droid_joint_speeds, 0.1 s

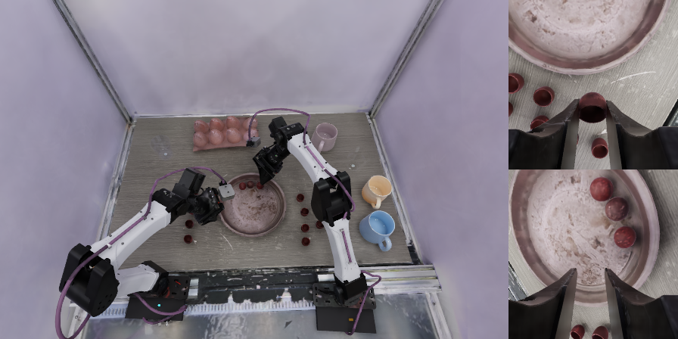R joints 25 138 128 -73 -36 -32, 384 -30 100, -17 58 -80, 81 -38 -44, 32. L joints -27 72 48 -36 22 30, 229 139 114, 24 -54 -81, -89 -45 4, 29. Camera -105 -13 1002, 50 2 -86, 5 -100 0

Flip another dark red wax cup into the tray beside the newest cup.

[-0.18, -0.33, -0.59, 0.16, -0.57, 0.31, 0.64, 0.05, -0.23, -0.19, 0.57, 0.43, -0.20, 0.74]
